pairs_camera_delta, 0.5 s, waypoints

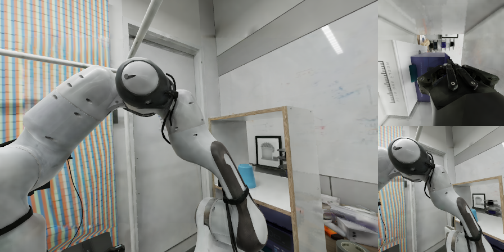R 266 363 565, 67 8 73, 2 -100 9, 4. Camera 247, -7 -100 4

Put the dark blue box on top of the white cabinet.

position x=-18 y=-15 z=-1 rotation rx=-3.7 ry=+0.4 rz=+4.1 grip=-4
